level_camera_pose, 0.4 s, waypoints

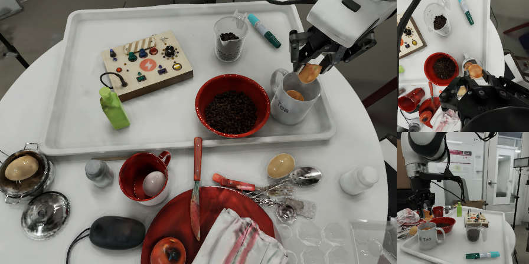R 210 391 332, 0 99 15, 100 0 1, 43. Camera 546, 0 89 45, 100 0 0
R552598333500599515600500501043

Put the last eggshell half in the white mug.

R553601332502599515599500485003
